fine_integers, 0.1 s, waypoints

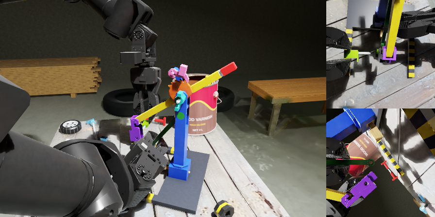R 510 -28 119, 34 92 -19, -70 38 60, 11. L 490 80 123, -4 -24 -97, -90 44 -7, 17. Camera 424 -588 467, 16 90 -41, 99 -17 0
50973,-2795,11877,-5452,18941,13101,1073,48995,7996,12300,15633,-25240,2708,1739

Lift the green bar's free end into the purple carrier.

50672,-2610,12114,-5219,19070,13343,0,48999,8014,12307,15646,-25271,2684,0
